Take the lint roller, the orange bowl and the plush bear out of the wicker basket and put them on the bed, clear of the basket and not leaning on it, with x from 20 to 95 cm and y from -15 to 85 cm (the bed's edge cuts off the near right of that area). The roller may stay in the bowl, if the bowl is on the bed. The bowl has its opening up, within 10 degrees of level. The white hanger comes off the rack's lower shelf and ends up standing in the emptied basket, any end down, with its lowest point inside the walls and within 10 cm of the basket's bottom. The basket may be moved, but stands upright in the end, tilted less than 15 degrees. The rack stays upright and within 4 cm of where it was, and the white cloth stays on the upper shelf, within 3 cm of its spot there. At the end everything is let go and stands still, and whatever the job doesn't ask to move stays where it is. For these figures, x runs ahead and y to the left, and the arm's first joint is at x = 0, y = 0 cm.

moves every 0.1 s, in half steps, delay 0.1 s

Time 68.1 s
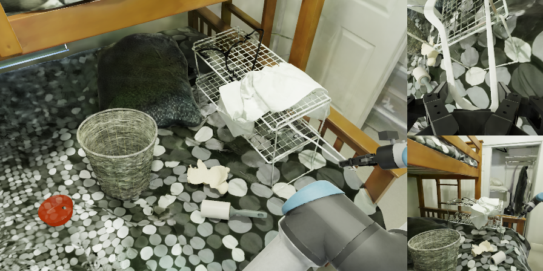C548 R618721416436569534576550542070

R516504470
R516502467
R517502466
R514502471
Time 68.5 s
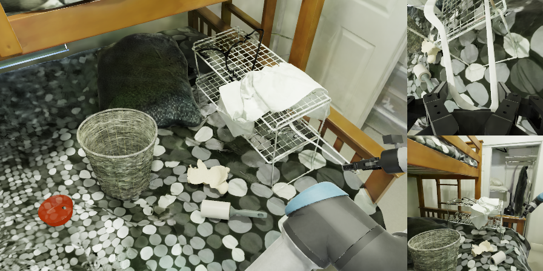C548 R621722413435569534576551542070

R517494474500494500490
R517486480500488497490
R518466476497482494490
R520454469495478491490
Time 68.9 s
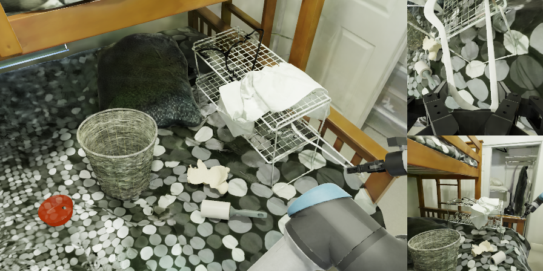C548 R623720410435569533575550543070

R515432451489480488490
R511416437485482484490
R500398416481490482490
R491380400478496479490
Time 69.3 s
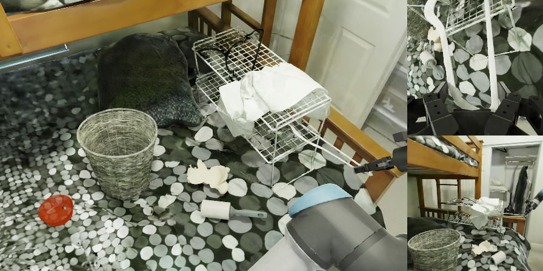C548 R625713405436573525574548548070

R481370386477504478490
R474368375476510476490
R477400402481510482490
R474404397481512485490
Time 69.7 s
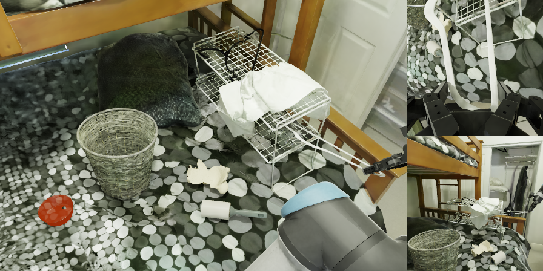C548 R623698393443580518578545543070

R470404392480514486490
R467398379478516487490
R462390368477520489490
R457386362475522490490
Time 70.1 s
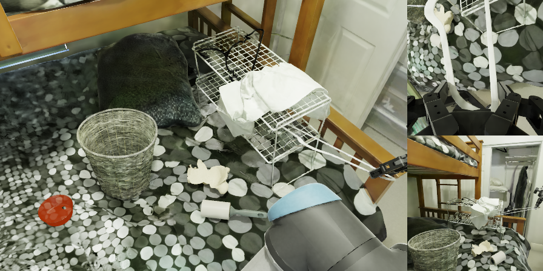C548 R620686380450585514583543535070

R465414392481518493490
R461414390478520496490
R454412391472526498490
R446404382466532501490
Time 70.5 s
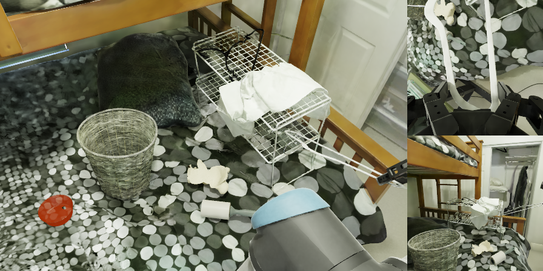C548 R616674366454588511587543524070

R438402386460538503490
R435402392457542506490
R433410407456544510490
R434414420457544512490
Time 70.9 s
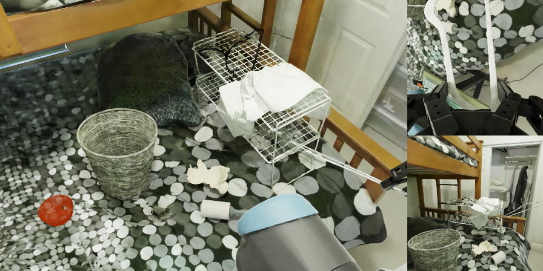C548 R609662352454589504589546505070

R434422435455546513490
R436428447457546515490
R437434457457546515490
R438438464455546516490
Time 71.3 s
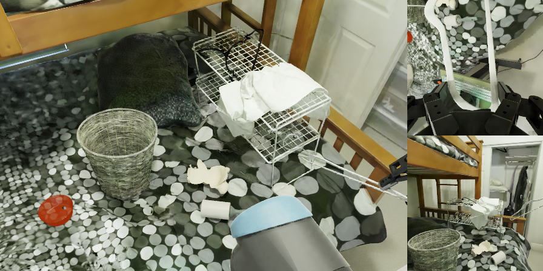C548 R601653344449586497584549479070

R439442471455546516490
R440444478455546516490
R444452486458542516490
R448458490461540516490
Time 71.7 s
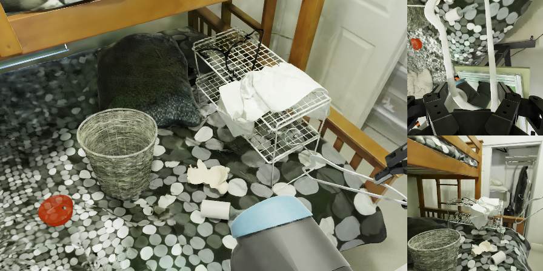C548 R593645341443582493575548455070

R454464493465536515490
R459470496469534514490
R465476499474528513490
R469480501475526511490
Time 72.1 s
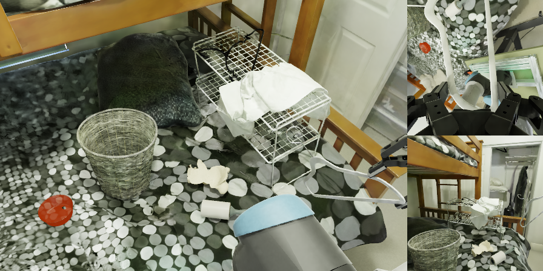C548 R588640339437577491563544437070

R473484503480522510490
R479486503481518509490
R481488503483516508490
R483490505485514508490
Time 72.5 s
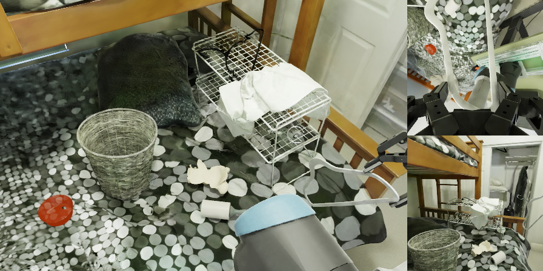C548 R584637339433573490555541427070

R487494504488510505490
R493496504493508504490
R496500504497504503490
hold
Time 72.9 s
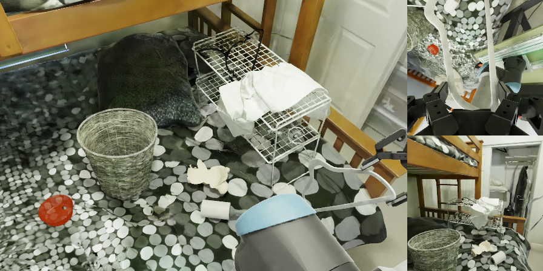C548 R582636339431572490551538423070

hold
hold
hold
hold
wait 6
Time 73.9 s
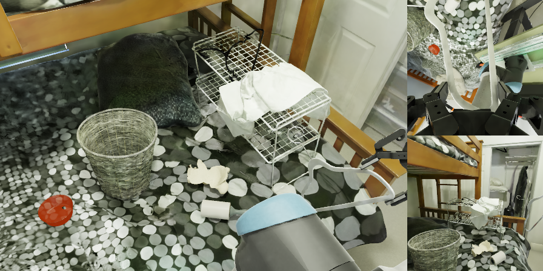C548 R582636340430571490550538422070

R495500507499500499490
R480498529496500496490
R455496564495498491490
R422490605494498484490
R382486646494496478490
R337478681496496474490
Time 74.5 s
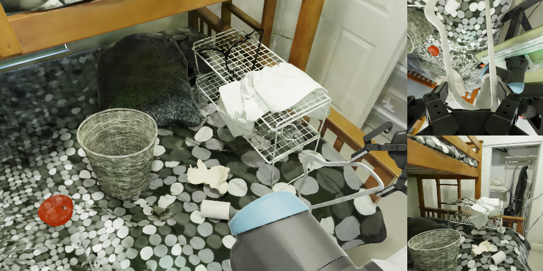C548 R577636347432573488551535422070

R362480648497498479490
R323474659498498477490
R278466666501498477490
R314470631502498482490
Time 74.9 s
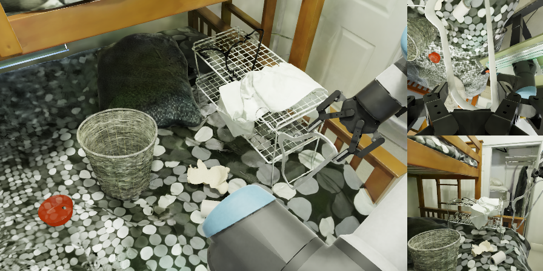C548 R559634366440579486555528422070

R264462639505498482490
R320470599505498488490
R265460603508498488490
R317466575506498492490
